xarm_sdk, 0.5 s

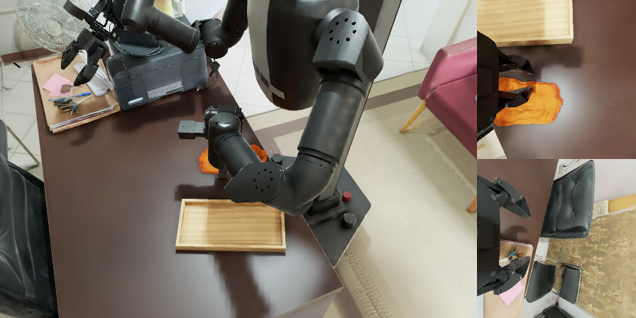R 598 -334 206, 79 21 -57, 27 -96 2, 92. L 235 53 8, 7 -3 -100, -44 -90 0, 33. Camera 441 716 978, -22 -57 -79, -93 38 -1
right.set_servo_cartesian([598.1, -334.1, 206.3, 178.2, -54.9, 17.0])
right.set_gripper_position(850)
left.set_servo_cartesian([234.8, 53.3, 8.0, -179.8, -4.2, -26.3])
left.set_gripper_position(301)

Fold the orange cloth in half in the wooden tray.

left.set_servo_cartesian([234.6, 53.2, 7.3, -180.0, -4.3, -26.4])
left.set_gripper_position(0)
